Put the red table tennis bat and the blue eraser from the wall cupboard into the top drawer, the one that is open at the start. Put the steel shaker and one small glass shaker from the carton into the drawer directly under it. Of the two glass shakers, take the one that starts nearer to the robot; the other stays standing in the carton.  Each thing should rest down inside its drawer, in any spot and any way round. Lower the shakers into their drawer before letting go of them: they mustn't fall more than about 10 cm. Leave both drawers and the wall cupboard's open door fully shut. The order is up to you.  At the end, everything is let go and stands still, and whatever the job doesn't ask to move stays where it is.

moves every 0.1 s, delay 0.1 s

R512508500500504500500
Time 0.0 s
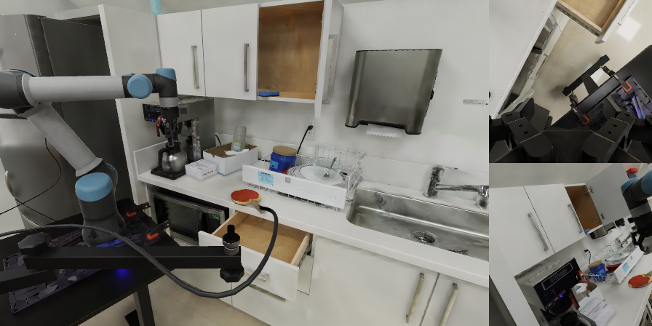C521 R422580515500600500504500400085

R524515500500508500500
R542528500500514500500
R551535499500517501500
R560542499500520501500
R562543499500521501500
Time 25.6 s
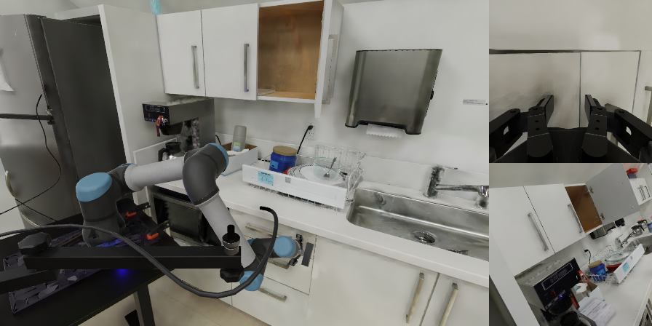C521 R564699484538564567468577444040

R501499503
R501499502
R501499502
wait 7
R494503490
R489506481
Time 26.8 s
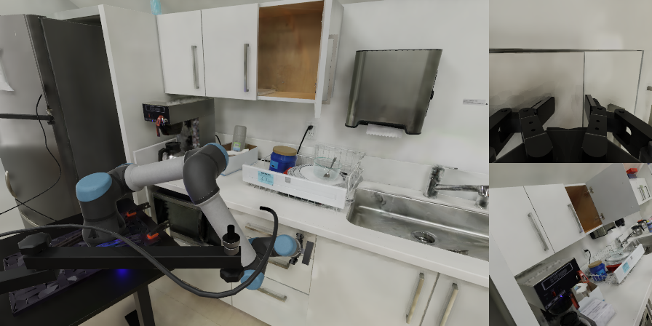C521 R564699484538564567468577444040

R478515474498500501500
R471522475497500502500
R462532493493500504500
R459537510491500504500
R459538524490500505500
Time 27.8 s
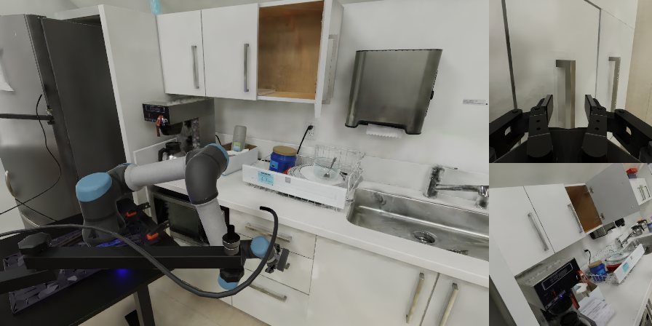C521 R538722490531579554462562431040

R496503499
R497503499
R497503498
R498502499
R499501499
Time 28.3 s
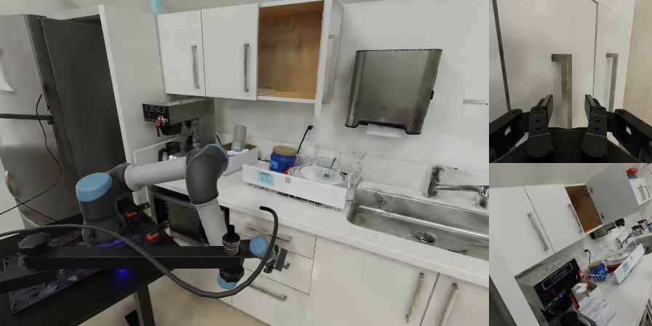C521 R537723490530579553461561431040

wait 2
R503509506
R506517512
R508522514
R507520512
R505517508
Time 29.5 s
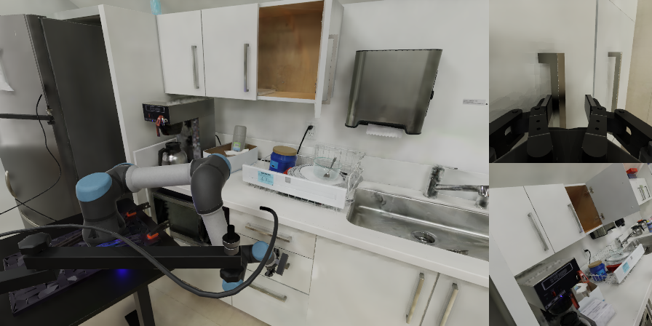C521 R540733495530579553461561431040

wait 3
R499500497
R497500493
R493500487
R491500482
R487499474
R484499468
R482499463
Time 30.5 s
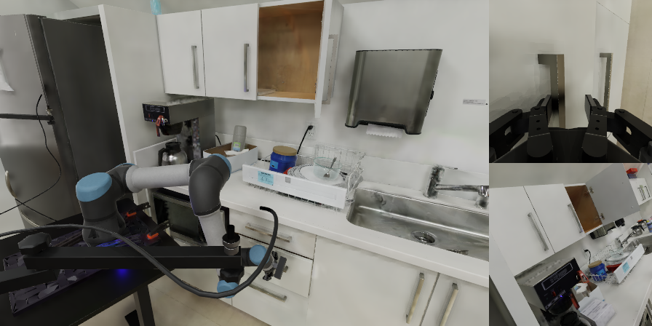C521 R535733487530579553461561431040

R482500463
R481500462
R481499462
R481499462
R481499462
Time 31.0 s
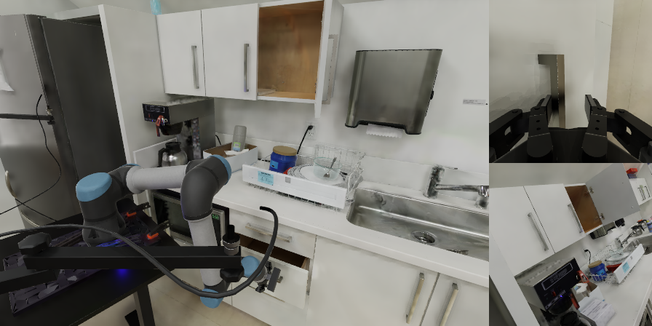C521 R527733472530579553461561431040

R481499462
R481499462
R481499463
R481499462
R481499462
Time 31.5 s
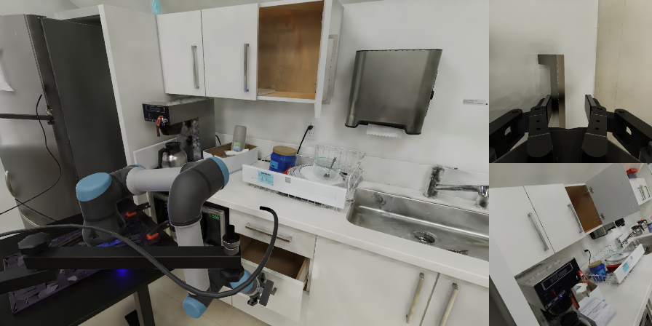C521 R517733455530579553461561431040

R481499462
R481499463
R482499464
R485499470
R488499475
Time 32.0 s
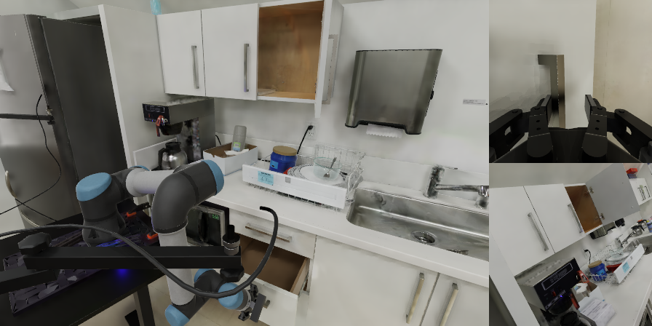C521 R509733439530579554461562432040

R493499486
R496498493
R499498499
R499498499
hold
R500498499
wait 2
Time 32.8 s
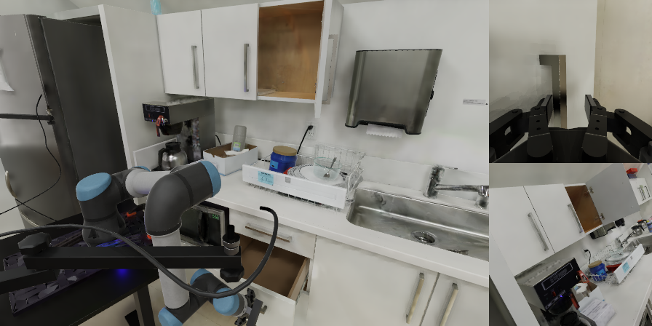C521 R507733436530579553461561431040

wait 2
R497487495
R495475490
R494457488501500499500
R495449489503501498500
R499435492505503497500
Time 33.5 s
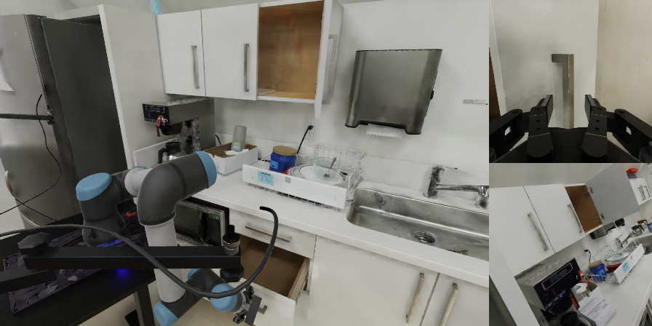C521 R505720433531578554461563432040

R503428495506505496500
R510423501507505496460
R515424505507505495460
R523426511507505495461
R528428515507505495477
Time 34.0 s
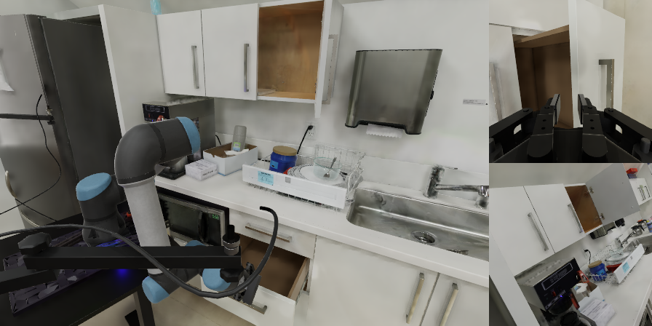C521 R509686433541570559462572442008

R534432519507504495492
R537434521507504495500
R539436523507504495500
R539435523507504495500
R540435523507504494499
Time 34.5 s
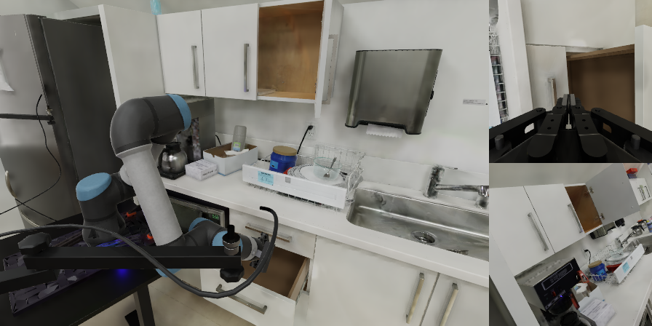C521 R526656441550559563464580452001

R540434522507504494499
R541434523507504494499
R540434523507503495499
R540434523507503495499
R540434523507504494499
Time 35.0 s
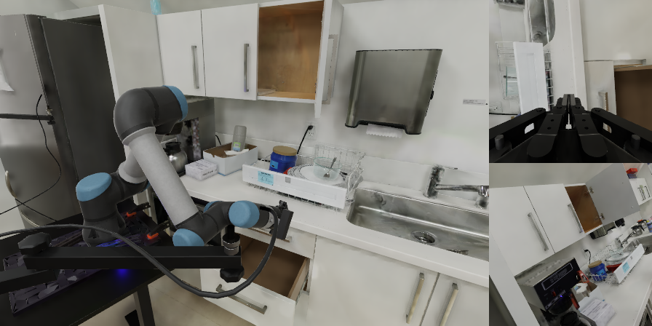C521 R544626451559548565469588463001

R540434523507504494499
R540434523507504494499
R539435523507503495499
R539436523507504495499
R539437523507503495499
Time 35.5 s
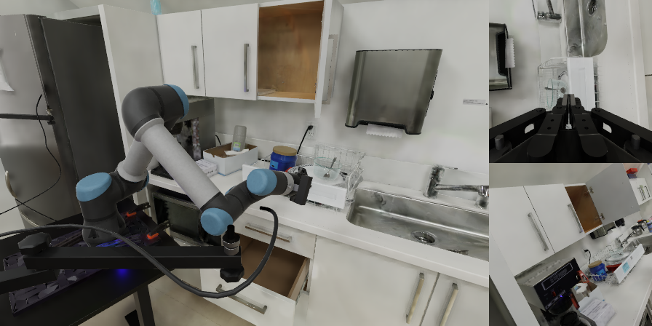C521 R563596460567535565476594474001

R540438523507504495499
R539438523507503495499
R538438524507504495499
R531435525508503493499
R525433527509504492499
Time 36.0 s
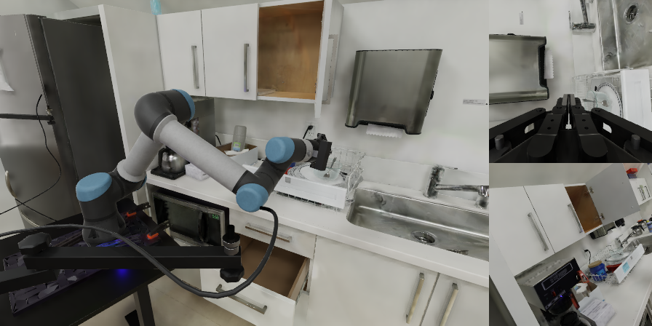C521 R579569468573523564484597484001

R514434527510503490499
R507437526511503490499
R497453521509501492499
R492467517506501495499
R486487511503500498499
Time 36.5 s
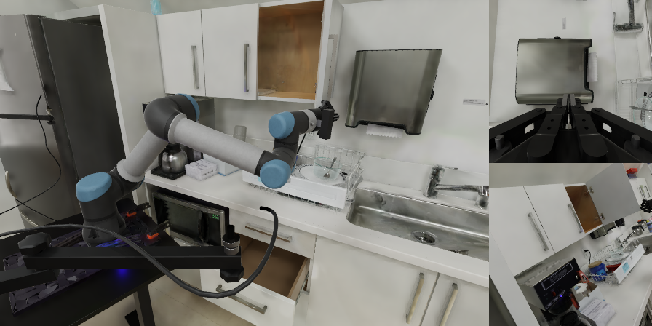C521 R583540479578502563499600499001

R483495508
R481501505
R481500504
R478500506
R474500508
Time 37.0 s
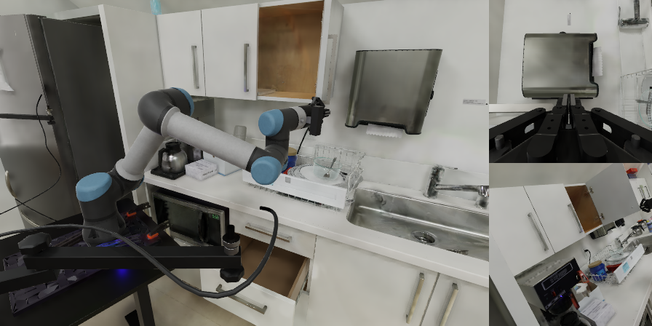C521 R574538482578500563499600500001

R466499512500499500499
R461499514
R454499520500498500499
R450500525500497499499
R448499531500497499499
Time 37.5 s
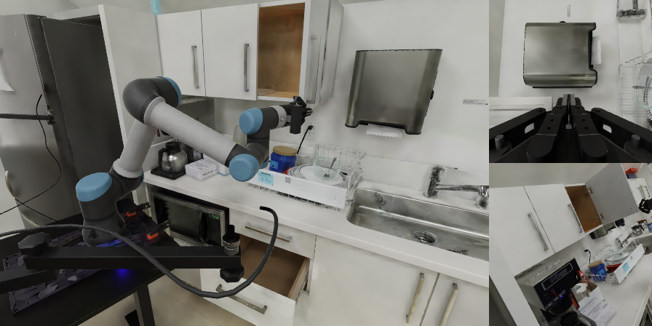C521 R556538490577500564500600500001

R450499534
R453499538500498500499
R455500541500497500499
R459500544500497500499
R461500546
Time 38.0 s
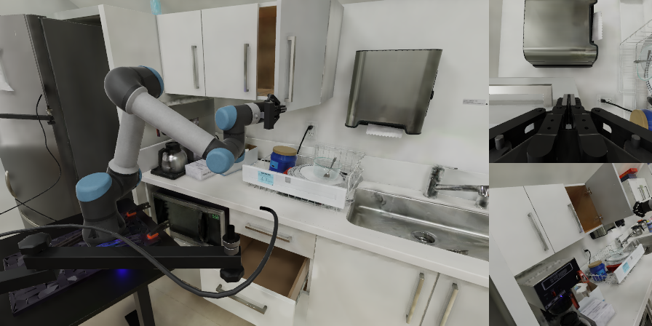C521 R536538507575500567500600500001

R465499549500498500499
R466499551500497500499
R470500553500497500499
R473500554500497500499
R478500556
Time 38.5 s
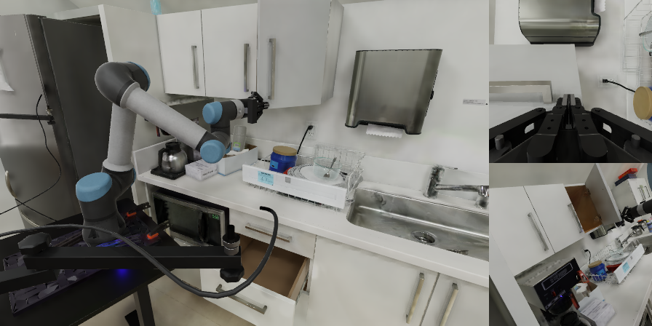C521 R522538531572500569500600500001

R481500557500497500499
R486500559
R490501559500497500499
R496501560
R499501560500497500499
